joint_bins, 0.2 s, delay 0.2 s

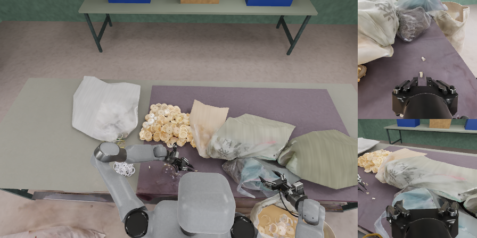R joints -133 52 109 123 49 -33 -52, 295 -444 225, 74 31 -60, 39 -92 0, 88. L joints 145 53 -76 -100 -64 -5 27, 377 -38 26, -11 -73 -67, -99 15 0, 18. Camera -83 27 1350, 55 3 -84, 3 -100 -1

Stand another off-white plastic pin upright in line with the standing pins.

128 128 128 128 128 128 128 255 132 133 127 131 128 128 124 50
